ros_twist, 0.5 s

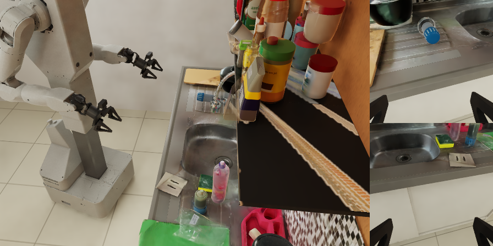R 442 -246 152, 92 1 -39, 1 -100 1, 89. L 438 261 152, 92 2 -39, 1 -100 -3, 89. Base. Head 0 52. Camera 1173 -1181 1144, -27 71 -65, 93 36 0

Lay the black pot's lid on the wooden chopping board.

right_twist: {linear: {x: 0.000, y: 0.000, z: 0.000}, angular: {x: 0.00, y: 0.00, z: 0.00}}
right_gripper: {position: 0.089}
left_twist: {linear: {x: 0.000, y: 0.000, z: 0.000}, angular: {x: 0.00, y: 0.00, z: 0.00}}
left_gripper: {position: 0.090}
cmd_vel: {linear: {x: 0.039, y: -0.032}, angular: {z: 0.035}}
head: {pan: 0.00, tilt: 0.00}
